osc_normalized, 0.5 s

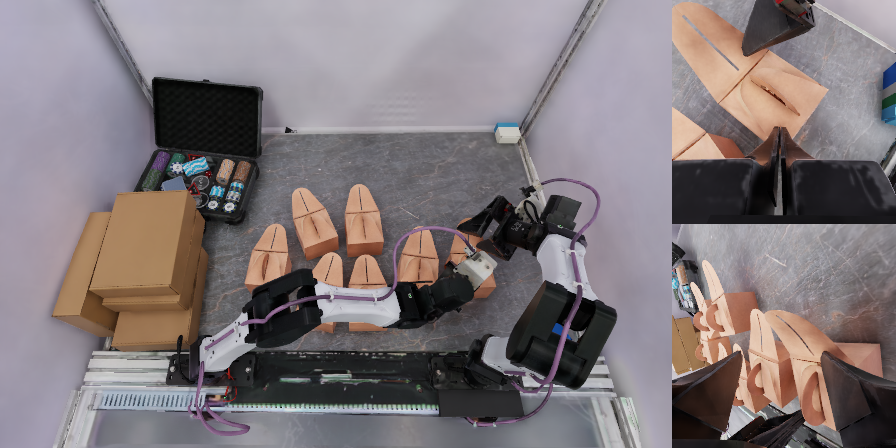R 299 -315 133, 62 48 -62, -17 -69 -70, 83. L 192 -286 101, 59 -70 -41, -76 -65 0, 0. Camera -139 -8 952, 50 3 -87, 2 -100 -2

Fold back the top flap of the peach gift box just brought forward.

[0.001, -0.058, 0.194, -0.001, 0.007, 0.004, -1.00, 0.006, 0.011, 0.300, 0.006, 0.004, -0.010, 1.00]
